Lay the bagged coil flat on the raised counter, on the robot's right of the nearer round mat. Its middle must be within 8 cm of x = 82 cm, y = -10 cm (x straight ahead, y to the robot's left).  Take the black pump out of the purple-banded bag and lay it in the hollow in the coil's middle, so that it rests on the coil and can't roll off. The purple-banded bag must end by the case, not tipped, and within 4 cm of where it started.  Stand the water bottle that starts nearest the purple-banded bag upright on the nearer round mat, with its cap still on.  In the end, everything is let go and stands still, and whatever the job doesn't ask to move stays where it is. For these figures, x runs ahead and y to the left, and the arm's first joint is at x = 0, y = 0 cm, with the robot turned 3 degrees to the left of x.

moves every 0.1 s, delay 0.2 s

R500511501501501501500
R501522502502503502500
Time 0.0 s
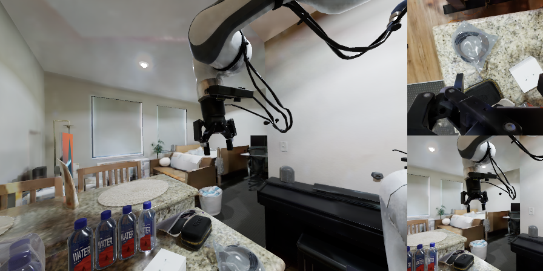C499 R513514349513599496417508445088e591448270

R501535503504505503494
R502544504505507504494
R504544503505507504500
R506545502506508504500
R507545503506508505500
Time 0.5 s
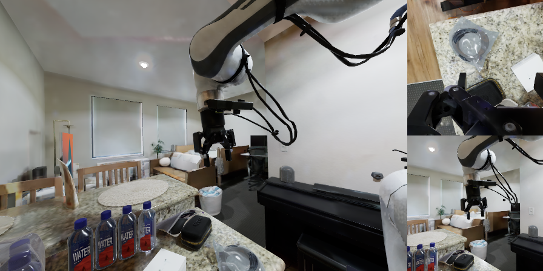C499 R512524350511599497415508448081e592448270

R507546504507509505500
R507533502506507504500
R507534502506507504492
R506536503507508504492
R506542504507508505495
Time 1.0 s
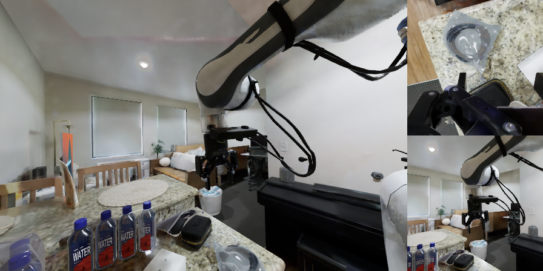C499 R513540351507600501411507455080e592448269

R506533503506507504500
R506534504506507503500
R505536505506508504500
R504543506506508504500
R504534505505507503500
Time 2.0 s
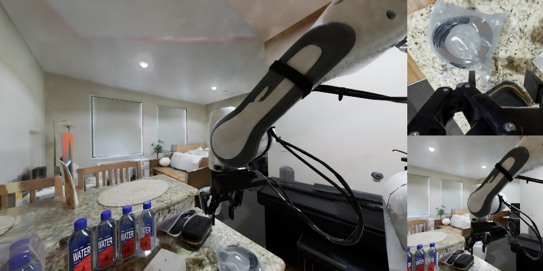C499 R514568353498599512405502469061e588447271

R503528507504505501500
R502526507504505501500
R503524506504504501500
R503520505503504501500
R502514505503503501500
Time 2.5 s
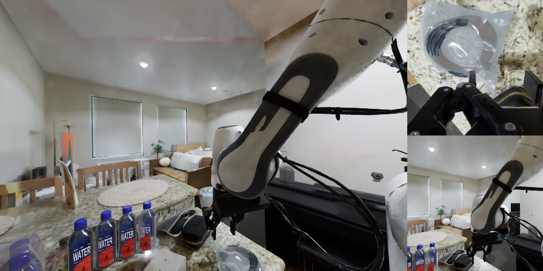C499 R515580354497599516403501475061e581445277

R502511505503503501500
R502509505503503501500
R502510504503502501500
R502510504502502501500
R502511503502502501500
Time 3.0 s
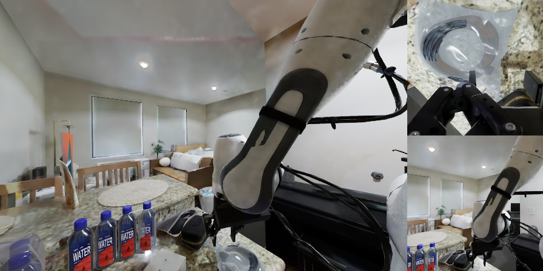C499 R515585355496598518403500477061e576445281

R502509503502502500500
R502506503
R502503503
R502501503
R501500504
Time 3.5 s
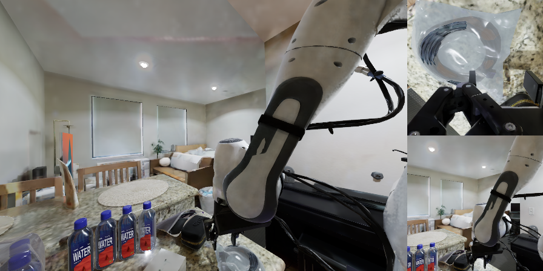C499 R515588355496598518402500478061e574445284

R501500503
hold
hold
hold
hold
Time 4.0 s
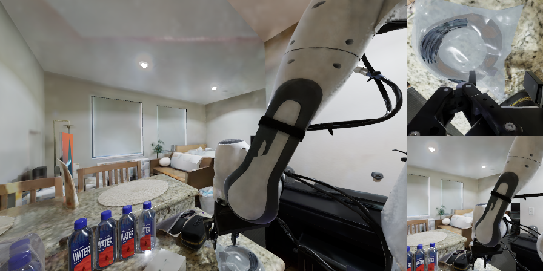C499 R515588356496598520402501479061e573445284

R499509500
R497518501
R495532502
R494542502499500501500
R494545502
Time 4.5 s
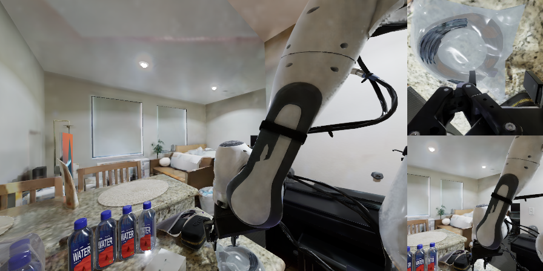C499 R515590356496598522402501479061e571445287

R492544503497501502500e488516587
R491537506497501502500e494518578
R490532508498501502500e496518568
R490523509e497515550
R492514510
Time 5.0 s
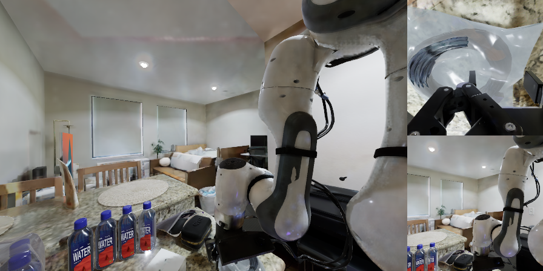C499 R516603355496598521403501477061e565447305

R495507511
R498502512
R500500512502501499460
R501499512502501499460
R502500510502501498460
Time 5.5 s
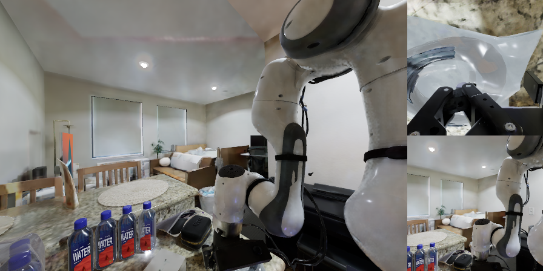C499 R513608354494598519402498478059e565451316

R501500506501500498460
R500501502501500499462
R499501499500500499471
R499501499500500500480
R500501498500500500480
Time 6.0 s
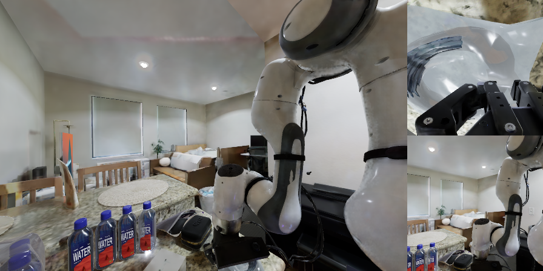C499 R514608357495598521402500479020e565451316

R500501498500500500480
hold
hold
hold
hold
